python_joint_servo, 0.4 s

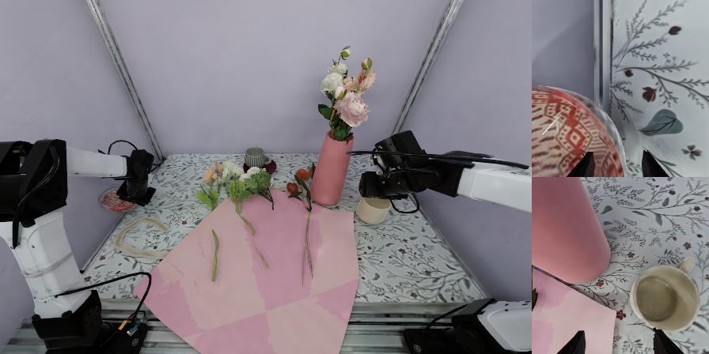R joints 25 78 59 -35 17 24, 341 -293 171, 65 -2 -76, -7 -100 -3, 52. L joints 5 115 73 -30 -30 13, 413 519 35, 24 52 -82, 2 -85 -53, 36. Camera -91 8 579, 77 2 -64, 2 -100 -1
right.servo_j([0.429, 1.356, 1.036, -0.609, 0.293, 0.421])
right.gripper.move(0.052)
left.servo_j([0.086, 2.009, 1.271, -0.517, -0.520, 0.220])
left.gripper.move(0.036)

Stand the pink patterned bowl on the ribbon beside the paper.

right.servo_j([0.377, 1.560, 1.233, -0.806, 0.249, 0.520])
right.gripper.move(0.053)
left.gripper.move(0.035)
